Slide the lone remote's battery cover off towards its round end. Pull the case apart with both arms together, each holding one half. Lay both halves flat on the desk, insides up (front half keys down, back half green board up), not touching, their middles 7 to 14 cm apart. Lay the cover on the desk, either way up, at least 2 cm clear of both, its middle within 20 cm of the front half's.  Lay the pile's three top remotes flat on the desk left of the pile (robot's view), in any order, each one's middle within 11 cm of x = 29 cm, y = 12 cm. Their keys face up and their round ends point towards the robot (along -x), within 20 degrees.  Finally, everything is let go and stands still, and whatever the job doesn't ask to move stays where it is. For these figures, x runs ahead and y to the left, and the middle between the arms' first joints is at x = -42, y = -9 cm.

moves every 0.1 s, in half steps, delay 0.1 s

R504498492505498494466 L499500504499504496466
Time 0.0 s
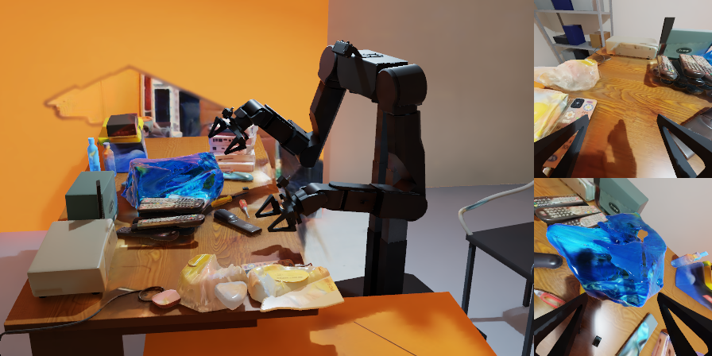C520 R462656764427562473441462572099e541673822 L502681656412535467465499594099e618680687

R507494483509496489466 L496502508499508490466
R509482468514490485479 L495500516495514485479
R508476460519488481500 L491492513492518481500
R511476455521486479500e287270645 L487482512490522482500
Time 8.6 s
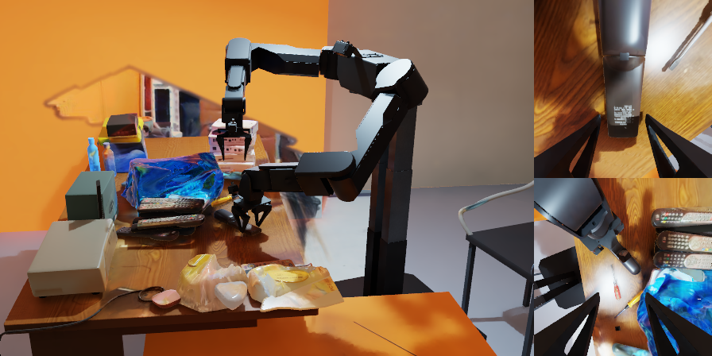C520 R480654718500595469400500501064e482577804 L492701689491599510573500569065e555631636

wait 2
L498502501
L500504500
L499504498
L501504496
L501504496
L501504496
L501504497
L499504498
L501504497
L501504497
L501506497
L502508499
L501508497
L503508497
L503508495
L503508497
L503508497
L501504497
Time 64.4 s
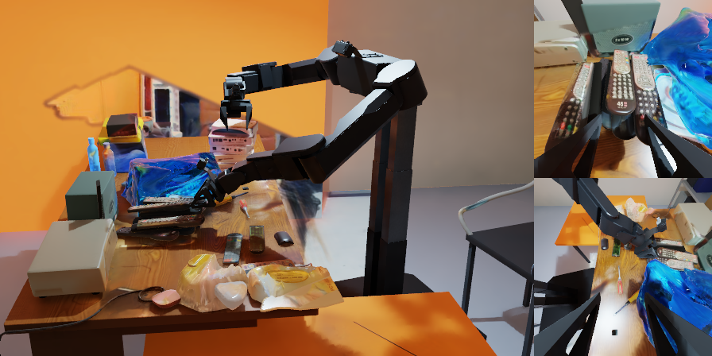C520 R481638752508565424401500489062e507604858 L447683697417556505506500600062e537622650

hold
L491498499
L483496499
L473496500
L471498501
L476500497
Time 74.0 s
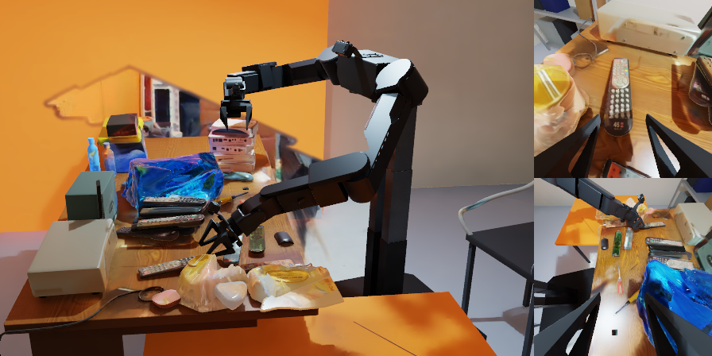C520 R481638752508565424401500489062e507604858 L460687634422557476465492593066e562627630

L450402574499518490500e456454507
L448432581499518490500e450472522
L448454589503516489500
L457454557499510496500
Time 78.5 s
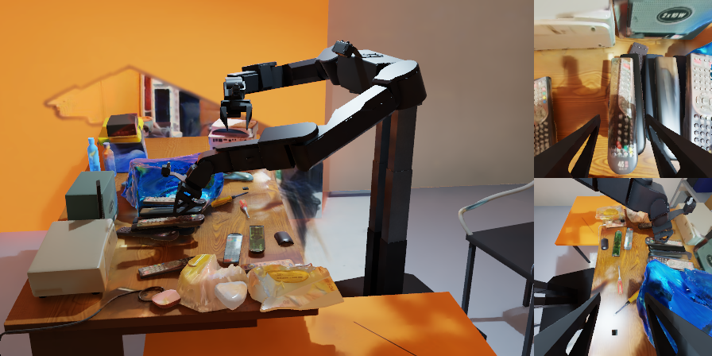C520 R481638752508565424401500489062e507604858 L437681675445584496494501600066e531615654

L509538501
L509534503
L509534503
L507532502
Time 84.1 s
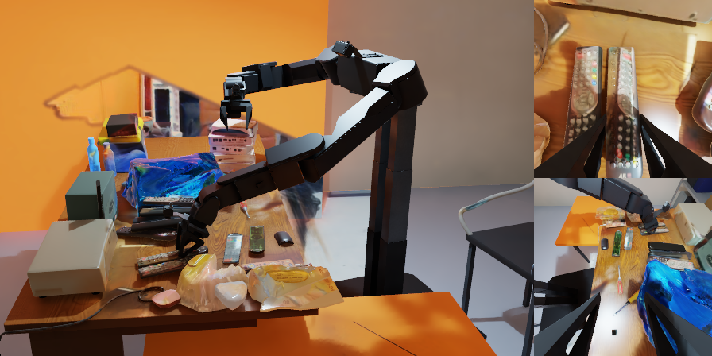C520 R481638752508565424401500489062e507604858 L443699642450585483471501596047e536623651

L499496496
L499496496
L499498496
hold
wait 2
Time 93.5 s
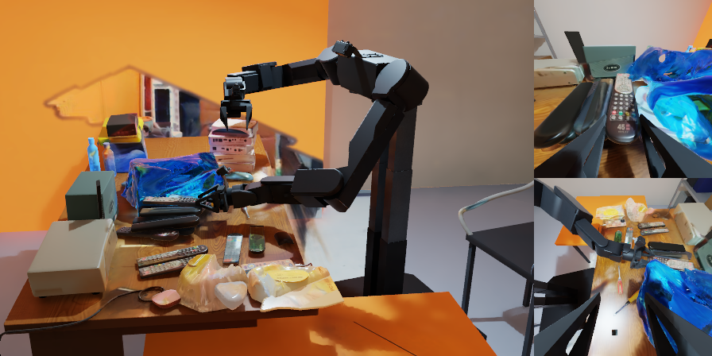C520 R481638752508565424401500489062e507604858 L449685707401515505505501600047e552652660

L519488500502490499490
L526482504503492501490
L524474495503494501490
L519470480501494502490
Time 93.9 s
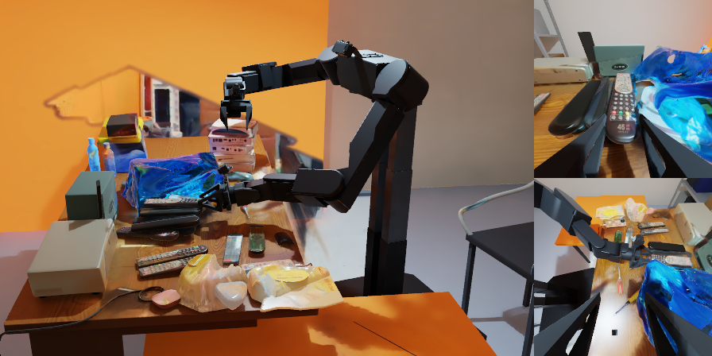C520 R481638752508565424401500489062e507604858 L452684706402518497497500600047e553653660

L510468470499494504490
L504476459499494503490
L502484458
L502484466499496503490
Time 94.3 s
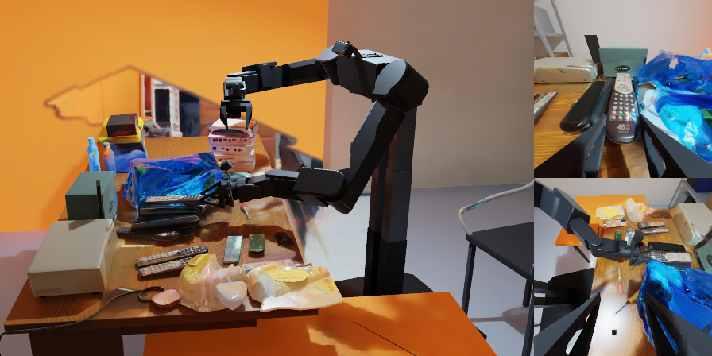C520 R481638752508565424401500489062e507604858 L453681703402518494494500600047e554653659

L501482470
L500482473
L499482471
L498482465
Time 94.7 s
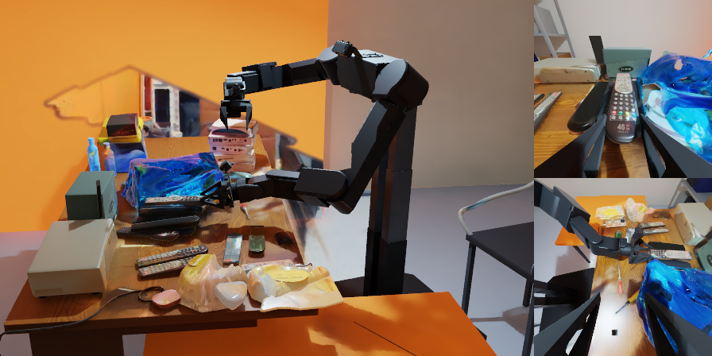C520 R481638752508565424401500489062e507604858 L453680700402518493493499600047e555653658

L497480470497498503490
L497480476
L497480482
L497482484
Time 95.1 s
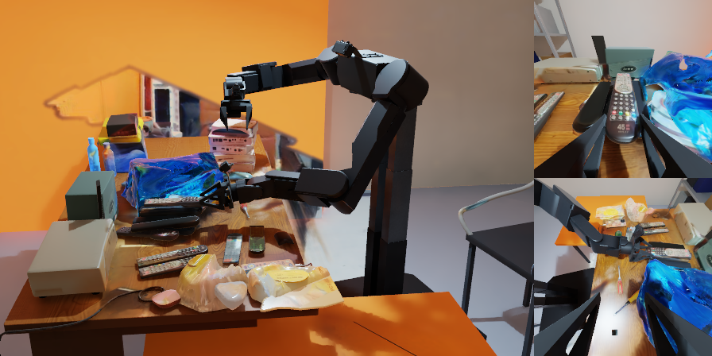C520 R481638752508565424401500489062e507604858 L453680699402518493492500600047e555652656

L497482484
L499482484
L500486485
L500492492
L499496498
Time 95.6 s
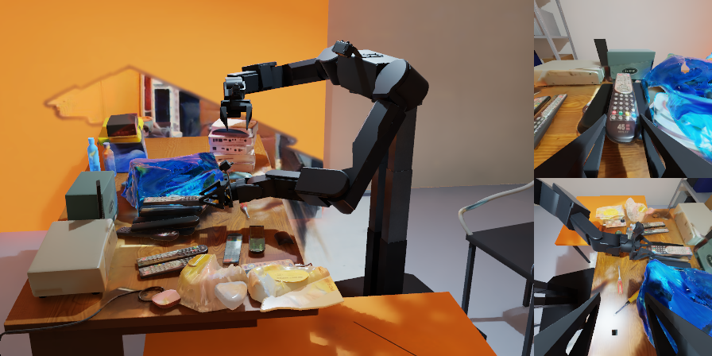C520 R481638752508565424401500489062e507604858 L452679697402517492492500600047e555652655

hold
hold
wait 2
L497498478500494500490
L497500455501492497490
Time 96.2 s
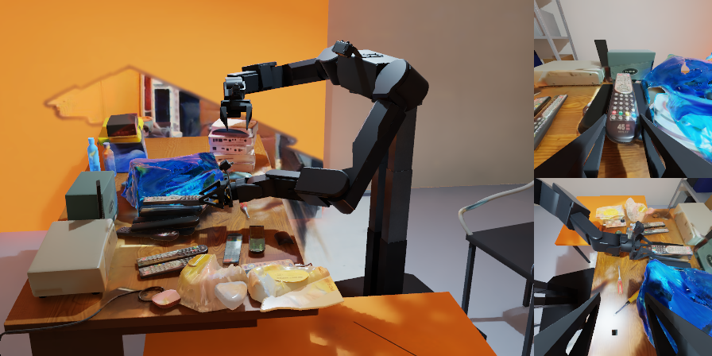C520 R481638752508565424401500489062e507604858 L452678697402516492492500600047e555651655

L495502430501488496490
L494504414500484494490
L494504418500484494490
L492504421500484494490
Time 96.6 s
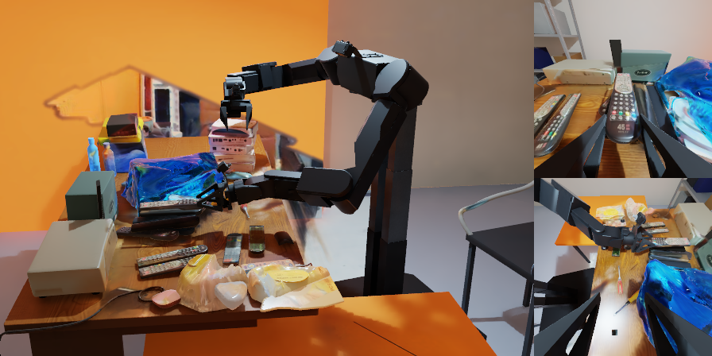C520 R481638752508565424401500489062e507604858 L451676684403518484484499599047e557649651

L493510416501484491490
L493510408500482492490
L495510430498486494490
L497534444500490492490e508508500
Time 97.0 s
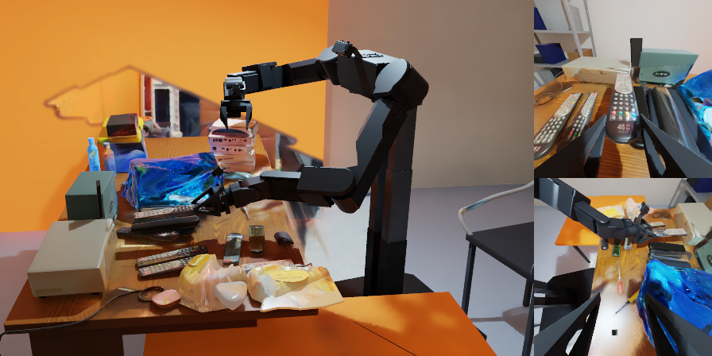C520 R481638752508565424401500489062e507604858 L450676671405522476475499597047e558647648

L498560453502492487490e507514508
L502574447502488487490
L508568472502492487490
L510566497503496489490
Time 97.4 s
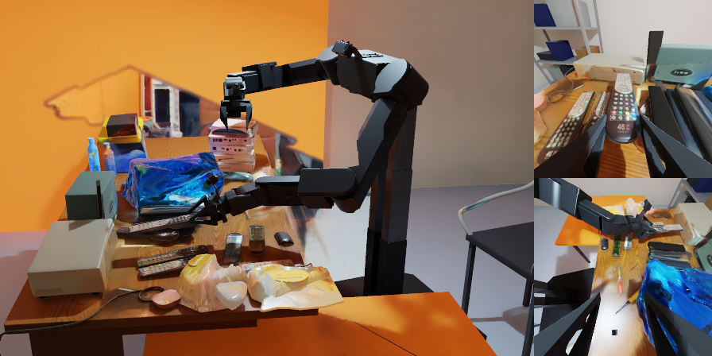C520 R481638752508565424401500489062e507604858 L449682659408526470469502595047e558647647

L506562513506500492490
L505566517505500490490
L509564516505500490490
L507554517504500492490
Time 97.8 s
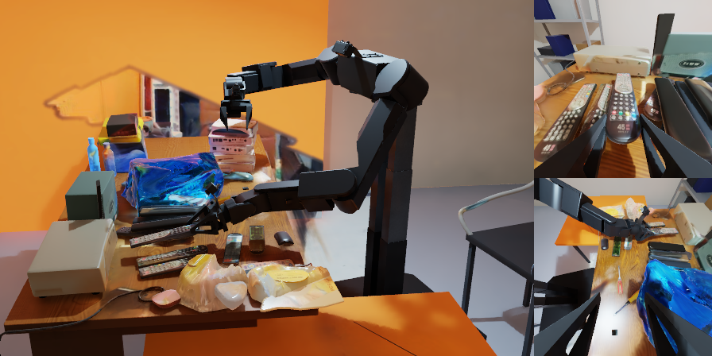C520 R481638752508565424401500489062e507604858 L449688658409528470469501595047e558648648

L506544519504500492490
L506542521504500492490
L505540522505500494490
L505544522505500494490
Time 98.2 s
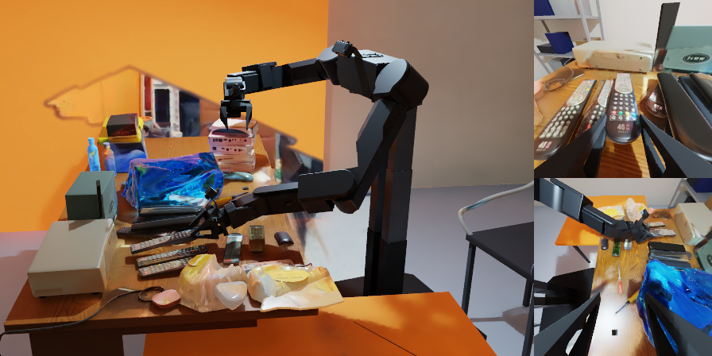C520 R481638752508565424401500489062e507604858 L448691658409529469469502595047e558649649

L506546521504500492490
L508544520504500492490
L508538520505502494490
L507534523505502494490
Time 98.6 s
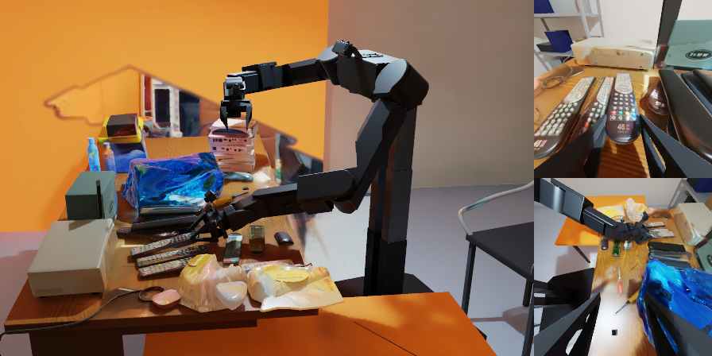C520 R481638752508565424401500489062e507604858 L448693658410530470469502595047e558649650

L506530521505500494490
L506528521505500494490
L506528521505500494490
L505526524
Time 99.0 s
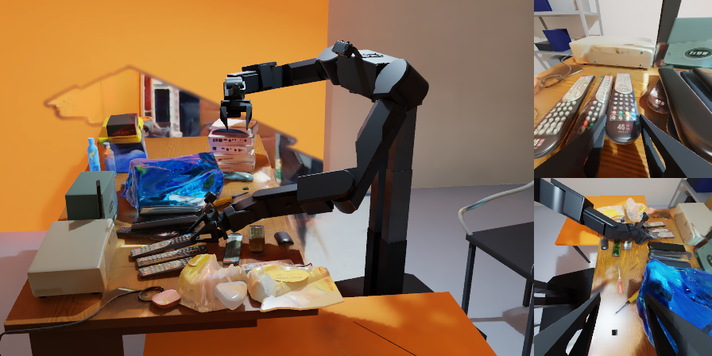C520 R481638752508565424401500489062e507604858 L449694658410531470469501595047e558650650

L506524519
L507520508
L508518500
L508514498
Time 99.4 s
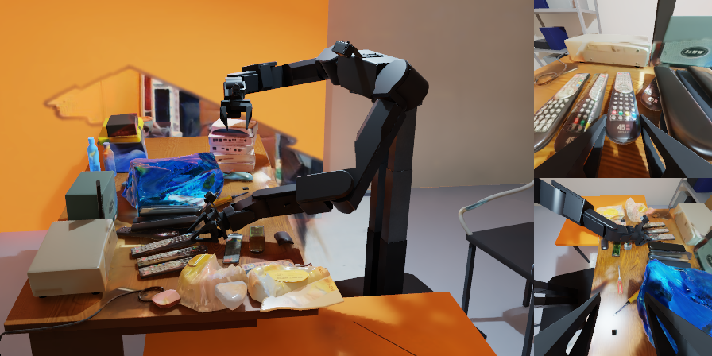C520 R481638752508565424401500489062e507604858 L448695661410532471469500595047e557651652

L506512498
L504508499
L501504497
hold
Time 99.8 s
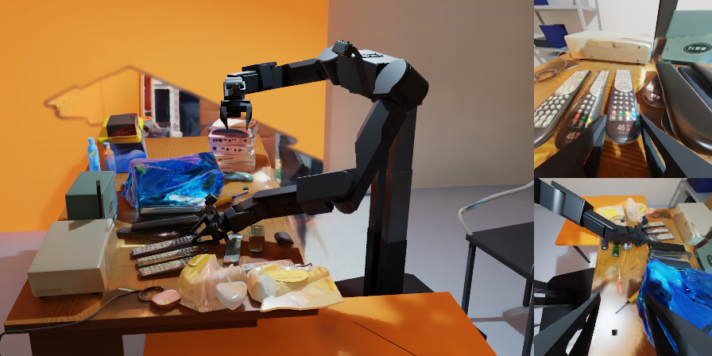C520 R481638752508565424401500489062e507604858 L449697661410533471469500595047e557651652

hold
hold
hold
L500498500501502502514
L500498500501502502510
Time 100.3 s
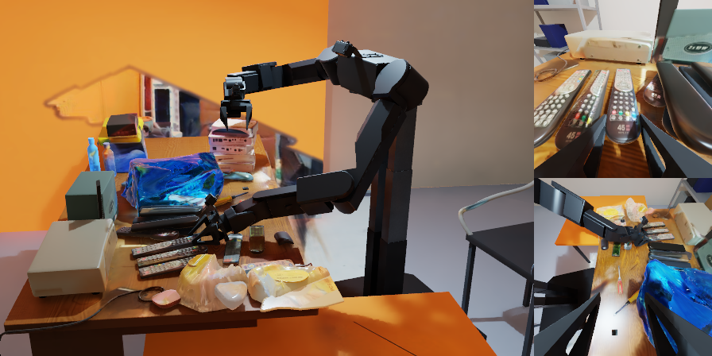C520 R481638752508565424401500489062e507604858 L449697661410533470469500595047e557651652

L499498498498500501509
L497492497
L494488500
L494488500
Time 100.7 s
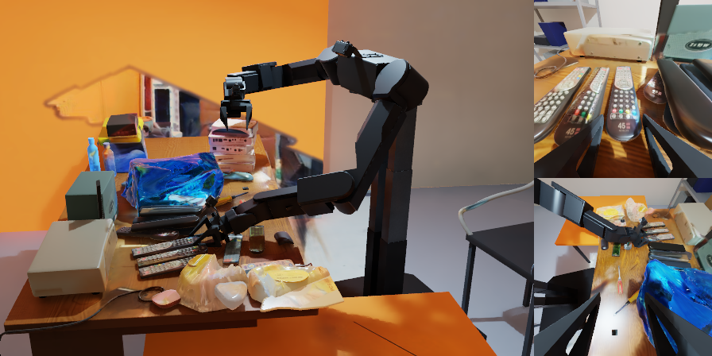C520 R481638752508565424401500489062e507604858 L450698661411534471469500595056e558651652

L503474503
L510460505
L522432516503504501500
L537416503501504497500
L545416490503504489500
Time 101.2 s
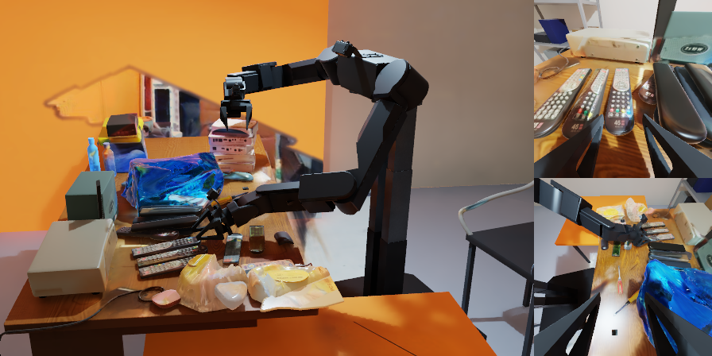C520 R481638752508565424401500489062e507604858 L454691662413538470467500595056e560649648

L547422490506504479500
L541418490508506479500
L540420488508506479500
L545432482507504477500e518446449
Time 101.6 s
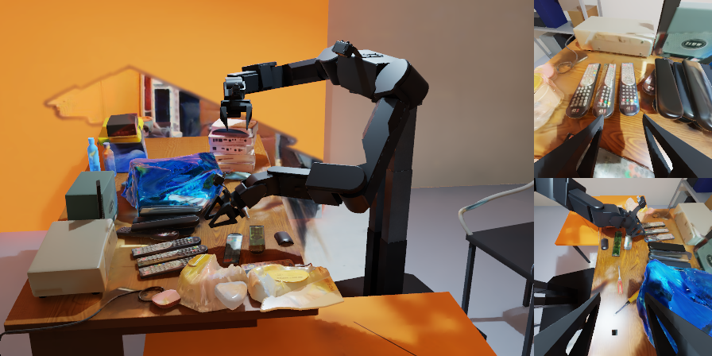C520 R481638752508565424401500489062e507604858 L464681660422558474468500595056e564640637

L545436482507504477500e517446453
L536440482507502481500
L528438481504502486500
L521456487503502491500
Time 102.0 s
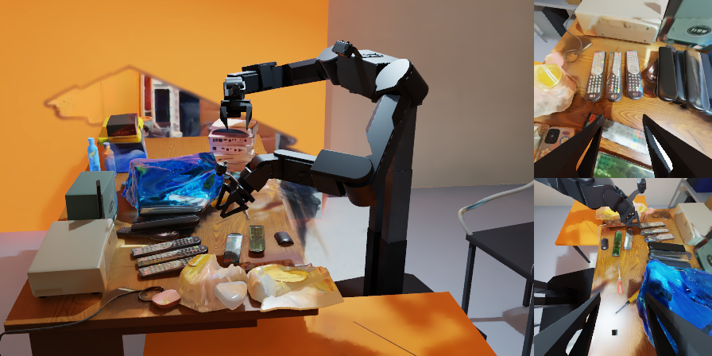C520 R481638752508565424401500489062e507604858 L472672657434572479469500595056e566632630

L520472490502502493500
L512482490
L505484490
L504488492
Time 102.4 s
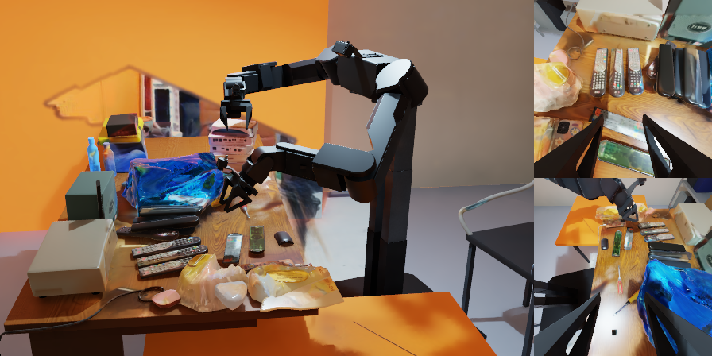C520 R481638752508565424401500489062e507604858 L474670657436574480470500595056e566628628

L505490494
L504492492
L504492492
L502492493
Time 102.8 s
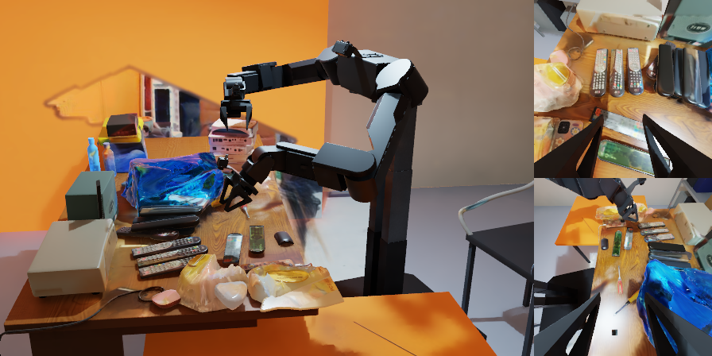C520 R481638752508565424401500489062e507604858 L474669657436574480470500595056e567628627

L501494497
hold
hold
hold
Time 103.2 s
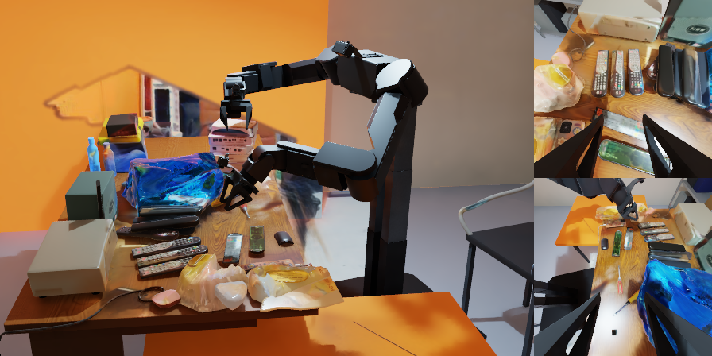C520 R481638752508565424401500489062e507604858 L474668656436574480470500596056e567627627

hold
hold
hold
hold
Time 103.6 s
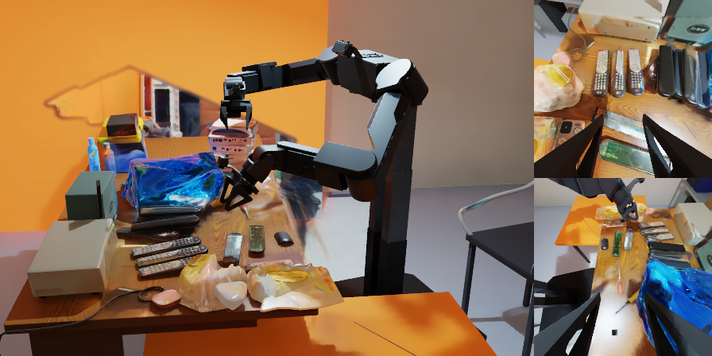C520 R481638752508565424401500489062e507604858 L474668656436574480470500595056e567627627

hold
hold
hold
hold
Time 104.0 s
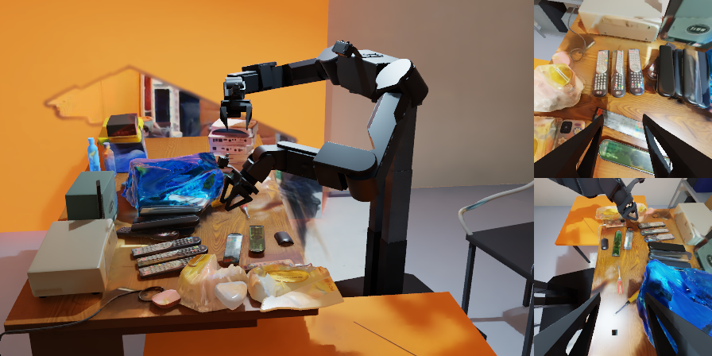C520 R481638752508565424401500489062e507604858 L475668656436574480470500595056e567627627

hold
hold
hold
hold
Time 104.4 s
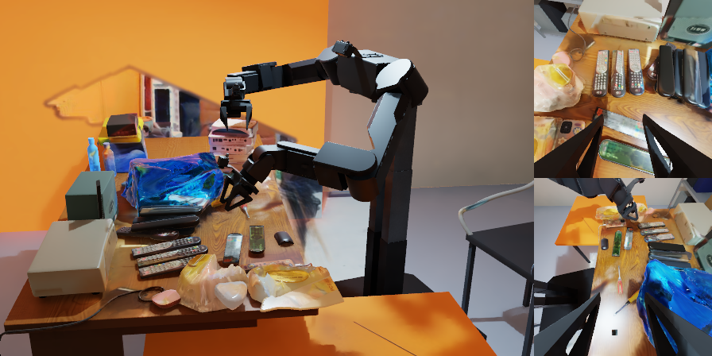C520 R481638752508565424401500489062e507604858 L475668656436574480470500595056e567627627

done
